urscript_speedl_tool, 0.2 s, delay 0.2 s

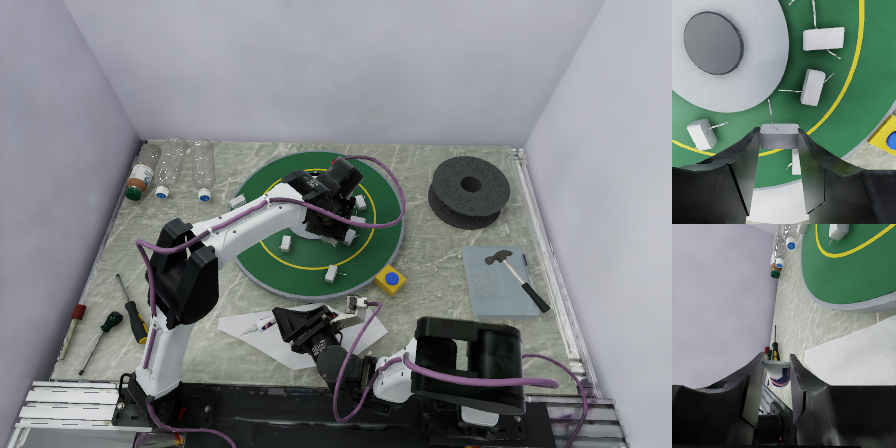R -107 752 276, -50 9 86, 35 93 11, 26. L -15 772 479, 14 89 44, 95 0 -31, 38. Camera 867, 0 84 54, 100 0 0

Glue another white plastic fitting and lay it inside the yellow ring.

speedl(in_tool([0.000, 0.000, 0.000, 0.00, 0.00, 0.00]), a=5) # right
rq_move(196) # right
speedl(in_tool([0.008, -0.062, -0.033, -0.29, -0.13, 0.64]), a=5) # left
rq_move(255) # left
